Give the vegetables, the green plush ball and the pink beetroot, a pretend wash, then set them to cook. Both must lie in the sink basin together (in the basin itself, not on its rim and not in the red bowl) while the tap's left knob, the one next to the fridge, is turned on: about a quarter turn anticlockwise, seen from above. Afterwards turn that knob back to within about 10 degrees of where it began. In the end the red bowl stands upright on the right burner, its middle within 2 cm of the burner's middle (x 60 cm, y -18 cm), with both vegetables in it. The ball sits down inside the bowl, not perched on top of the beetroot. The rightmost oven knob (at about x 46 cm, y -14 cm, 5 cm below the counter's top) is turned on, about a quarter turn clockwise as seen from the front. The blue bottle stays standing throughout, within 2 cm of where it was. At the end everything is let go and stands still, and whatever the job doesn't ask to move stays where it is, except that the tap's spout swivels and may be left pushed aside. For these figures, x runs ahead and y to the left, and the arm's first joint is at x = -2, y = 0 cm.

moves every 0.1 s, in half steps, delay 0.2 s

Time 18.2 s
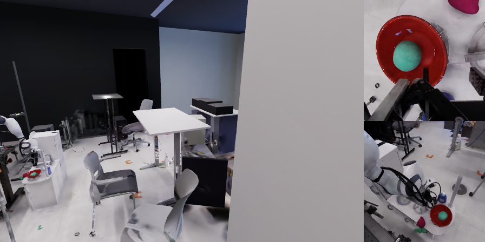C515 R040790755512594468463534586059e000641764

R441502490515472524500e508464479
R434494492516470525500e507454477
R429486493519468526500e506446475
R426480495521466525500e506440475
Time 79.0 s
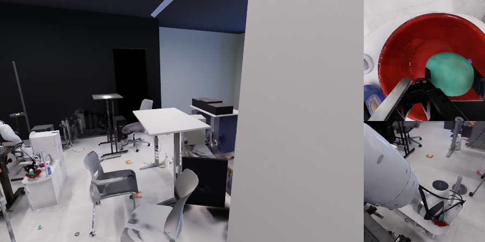C515 R044804734502600492403500477055e000651734

R509528506
R507522507
R507516507
R507512507
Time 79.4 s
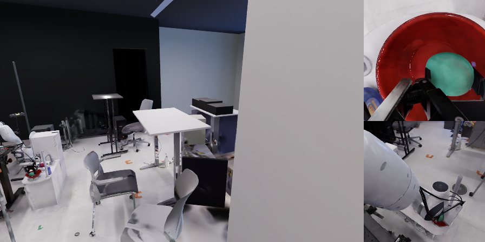C515 R044806734502600492403500477055e000654734

R507510507
R506510506
R504508507
R502508506
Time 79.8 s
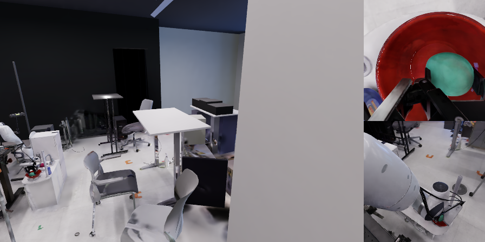C515 R045807734503600492403500477055e000655734

R500508504
R499508506
R499508506
R498508504
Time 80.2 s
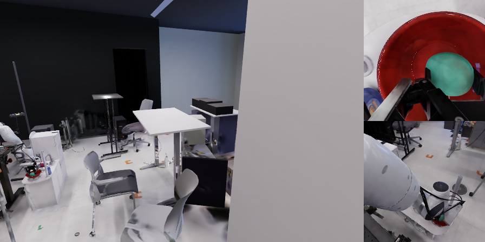C515 R046807734503600492403501476055e000655734

R498508504
R498508504
R498508504
R498508504
R498508504
R498508504502502499515
R498508504502502499515
R498508504502502499515
R498506504502502499508
R500500504
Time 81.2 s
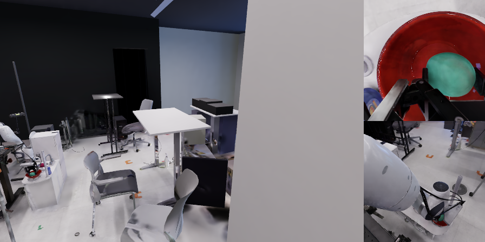C515 R045808734503600492403500476065e000656734

R503492505
R505490504
R502492503
R498492501
